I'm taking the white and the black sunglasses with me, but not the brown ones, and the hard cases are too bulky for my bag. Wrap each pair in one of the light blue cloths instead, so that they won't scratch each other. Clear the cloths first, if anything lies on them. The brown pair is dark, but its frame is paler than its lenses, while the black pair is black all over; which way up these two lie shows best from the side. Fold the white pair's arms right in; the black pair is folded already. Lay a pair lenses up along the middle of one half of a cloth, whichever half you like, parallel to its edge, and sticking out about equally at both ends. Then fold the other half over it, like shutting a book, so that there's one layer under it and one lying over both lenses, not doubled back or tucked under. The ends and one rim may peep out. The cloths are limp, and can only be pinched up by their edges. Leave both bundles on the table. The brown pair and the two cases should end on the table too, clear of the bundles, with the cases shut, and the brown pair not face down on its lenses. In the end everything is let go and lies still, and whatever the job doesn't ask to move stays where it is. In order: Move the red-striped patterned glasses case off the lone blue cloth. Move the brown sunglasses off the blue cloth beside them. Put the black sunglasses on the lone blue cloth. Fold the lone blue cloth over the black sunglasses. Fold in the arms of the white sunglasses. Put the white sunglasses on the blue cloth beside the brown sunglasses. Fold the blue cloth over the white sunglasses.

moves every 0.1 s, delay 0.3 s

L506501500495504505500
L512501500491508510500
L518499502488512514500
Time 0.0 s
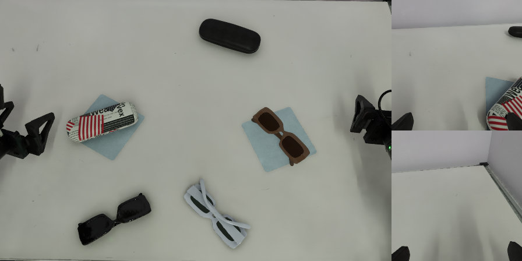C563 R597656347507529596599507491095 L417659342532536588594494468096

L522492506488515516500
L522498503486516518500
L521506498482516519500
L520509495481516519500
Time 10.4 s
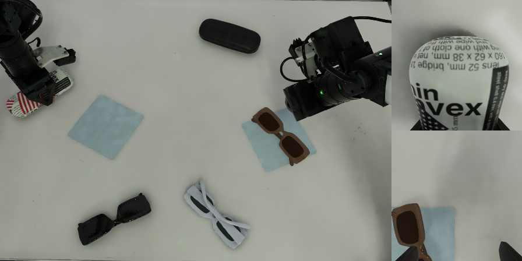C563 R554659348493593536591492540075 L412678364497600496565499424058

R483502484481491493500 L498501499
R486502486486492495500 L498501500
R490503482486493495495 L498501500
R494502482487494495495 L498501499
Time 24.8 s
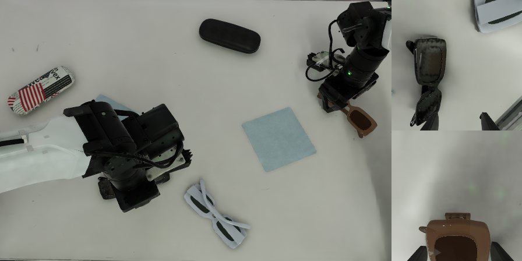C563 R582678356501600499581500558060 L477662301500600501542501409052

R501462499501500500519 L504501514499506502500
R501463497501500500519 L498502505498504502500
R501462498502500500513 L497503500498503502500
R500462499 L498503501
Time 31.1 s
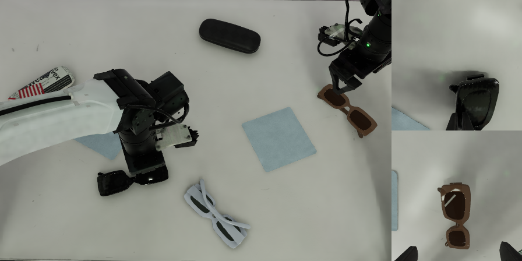C563 R582658357501600499581500558079 L477673316496600499530500405004

hold
L499494499500500501505
L499489499500500501505
L500489498500501501524
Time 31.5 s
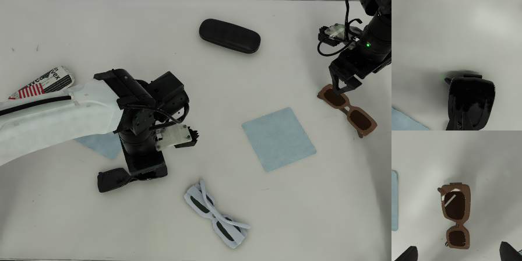C563 R582658357501600499581500558079 L477673316496600499530500405004

L501489497501502500522
L502489497502502499534
L503488496502503499521
L502488495502503499534
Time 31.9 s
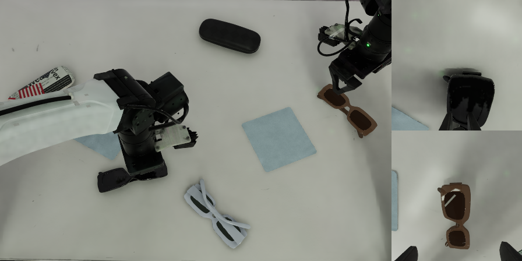C563 R582658357501600499581500558079 L476673316495600497530499405028

L502488495502503499522
L502488495502503499514
L503487496502502498500
L503493497502502498500
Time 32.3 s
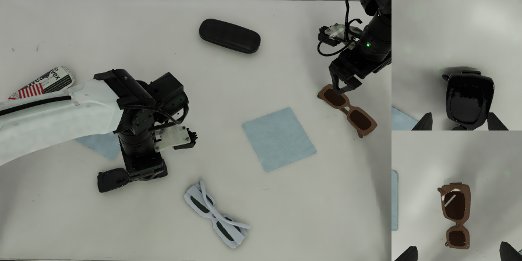C563 R582658357501600499581500558079 L476673315494600497529499404069

L503498497503502498500
L504501498503502498500
L506501500503502497500
L508497502504502497500
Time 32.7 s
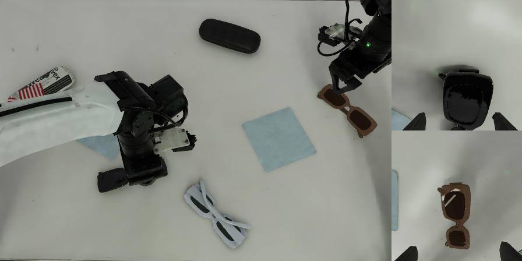C563 R582658357501600499581500558079 L475674314493600496529498404070

L507498502503502497500
L506500500503502498500
L505502500502501498500
L505504500
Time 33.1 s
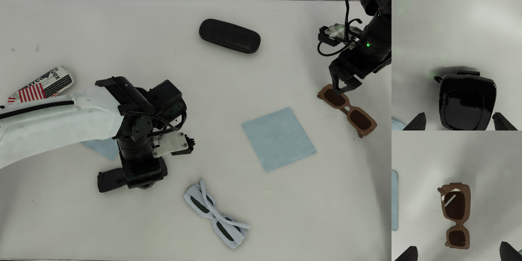C563 R582658357501600499581500558079 L475676314494600497529499404070

L506503500
L505502500
L505501499
L504500499
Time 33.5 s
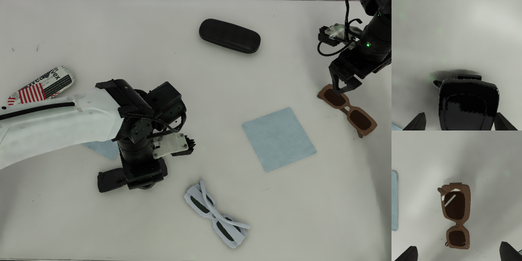C563 R582658357501600499581500558079 L475677314495600498528499404070

L504500498
L504500498
L503500498
L502500499
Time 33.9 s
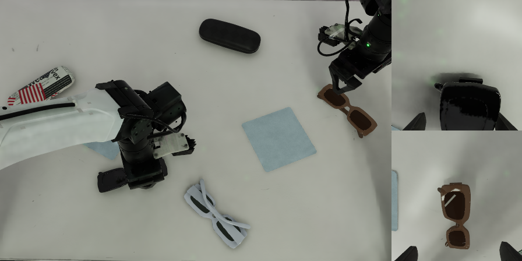C563 R582658357501600499581500558079 L475677314496600498528499404070

hold
hold
hold
L500500500501500500495
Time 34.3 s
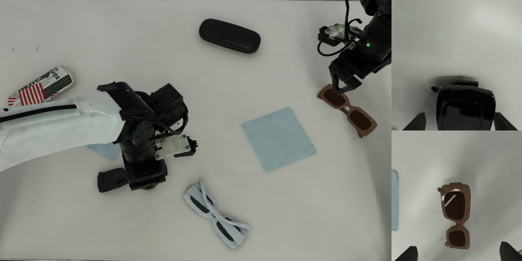C563 R582658357501600499581500558079 L476678314496600498528500404070

L500500500501500500495
L500500500500500501492
L500499501501500500492
L500498501501500500492
L500498501501500500492
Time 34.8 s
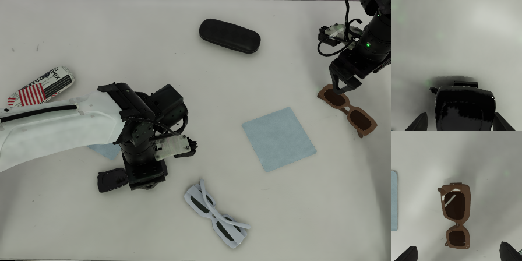C563 R582658357501600499581500558079 L476678314496600498527500404064

L500498501500500500492
L500498501500500500492
L501498501500500500492
L500498501500500500492
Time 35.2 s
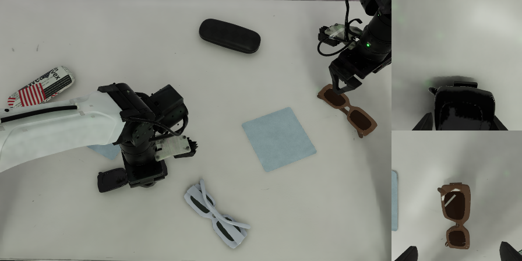C563 R582658357501600499581500558079 L476678314496600498527500404052

L500498501500500500492
L501498501500500500492
L501498501500500500495
L501498501501500500495
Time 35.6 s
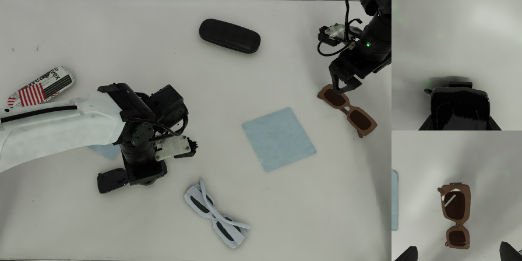C563 R582658357501600499581500558079 L476678314496600498527500404045

L501477502500500500506
L501456502
L498450510501494499500
L493452516501489499500
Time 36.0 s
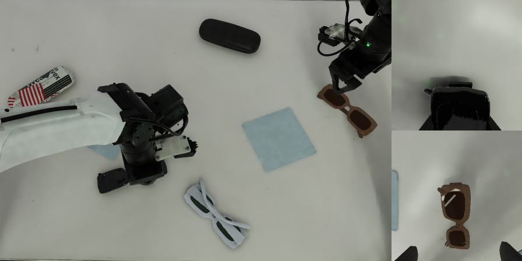C563 R582658357501600499581500558079 L476678314495600498527499404045

L484465522500482500500
L480475530500477500500
L478483535500473500500
L478490536500472500500
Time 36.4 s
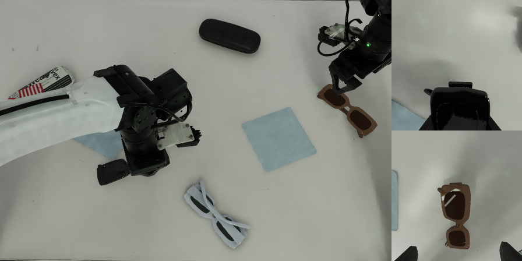C563 R582658357501600499581500558079 L477667317496600498532500405045

L480496535499471501500
L480500534498471502500
L481500532498472501500
L483499528498475501500
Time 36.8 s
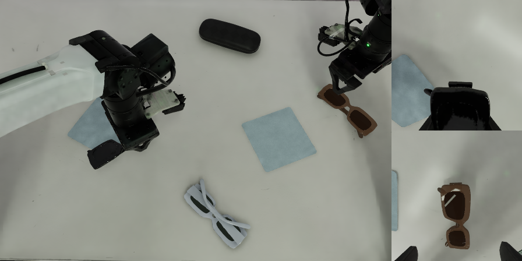C563 R582658357501600499581500558079 L472662329498600499554501416045

L485498522498479501500
L490498514499485501500
L491499511499487501500
L491500509499488501500
